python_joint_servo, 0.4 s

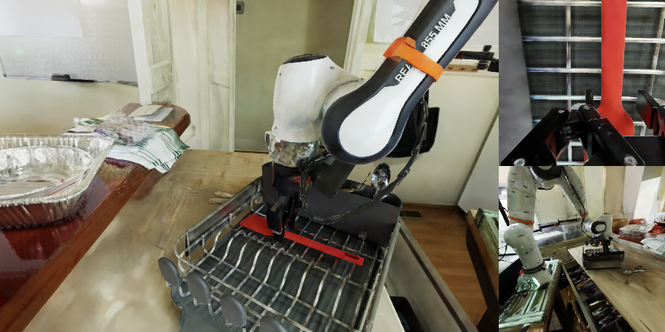R joints 23 21 -9 -130 4 152 19, 522 124 68, 0 -2 -100, 15 99 -2, 44. Camera 408 603 456, 35 -83 -44, -91 -40 4
arm.servo_j([0.404, 0.373, -0.162, -2.267, 0.073, 2.645, 0.334])
arm.gripper.move(0.044)

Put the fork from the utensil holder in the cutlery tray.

arm.servo_j([0.403, 0.363, -0.156, -2.288, 0.086, 2.662, 0.332])
